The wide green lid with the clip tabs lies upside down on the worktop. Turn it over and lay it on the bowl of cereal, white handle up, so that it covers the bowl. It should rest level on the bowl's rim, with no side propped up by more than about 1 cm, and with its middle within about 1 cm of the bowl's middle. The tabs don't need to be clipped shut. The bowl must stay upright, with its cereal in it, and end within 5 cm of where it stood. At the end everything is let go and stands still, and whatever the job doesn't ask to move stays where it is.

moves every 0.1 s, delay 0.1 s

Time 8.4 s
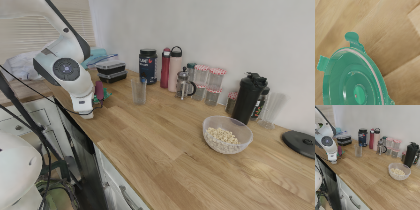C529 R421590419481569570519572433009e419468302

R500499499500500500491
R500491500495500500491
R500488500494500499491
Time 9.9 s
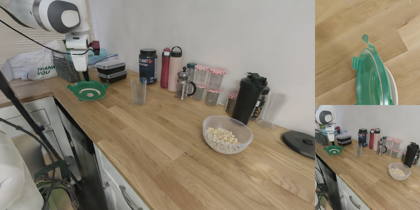C529 R424555416496599510529511405009e407469293

R543457501473499490491
R551461499480495494491
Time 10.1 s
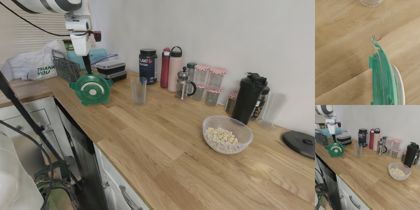C529 R429548413502600496530495405009e410469298

R559462495486492496491
R560467493492492498491
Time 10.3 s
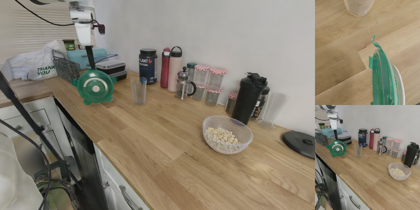C529 R436542412504599487533486407009e414469302

R558472488496491498491
R554476485498491497491
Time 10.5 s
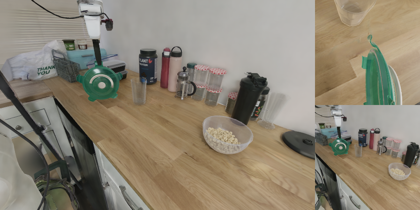C529 R444538410503599485537484408009e416468303

R540483488499493497491
R540484486500494496491
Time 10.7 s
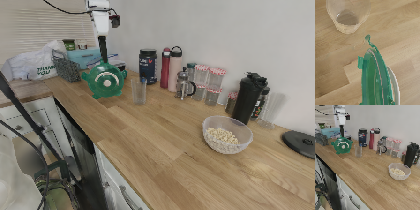C529 R450536409503599484541484410009e417468303

R543484482500493496491
R549482478500492495491
